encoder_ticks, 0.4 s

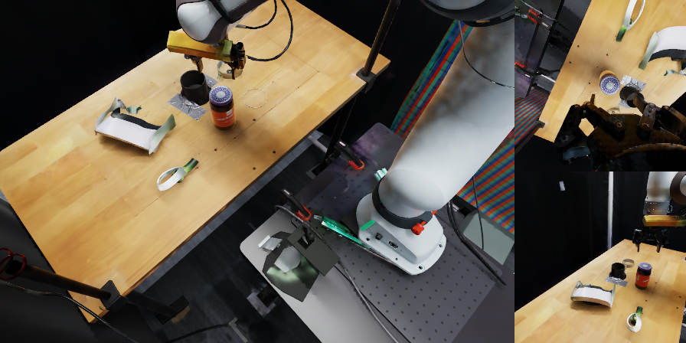R joints 9 3 3 -128 -1 132 67, 517 110 207, -1 -2 -100, 82 57 -2, 87. Camera -18 439 851, 35 -30 -89, -65 -76 0
2146,2077,2088,591,2042,3546,2809,87

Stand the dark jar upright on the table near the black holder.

2146,2072,2089,590,2051,3542,2805,87
